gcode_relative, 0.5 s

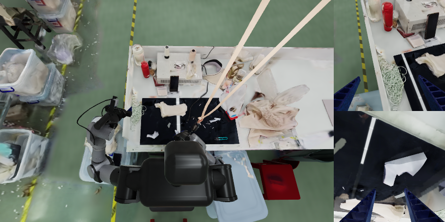R 294 -57 42, 34 16 -93, -42 91 0, 52. L 439 323 280, 78 -21 -59, -25 -97 1, 103. Camera 65 49 1215, 34 -2 -94, -1 -100 1

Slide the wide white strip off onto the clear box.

T1 G91 G1 X0.7 Y0.1 Z-9.3 A0.1 B-0.1 C-1.7 S52.1
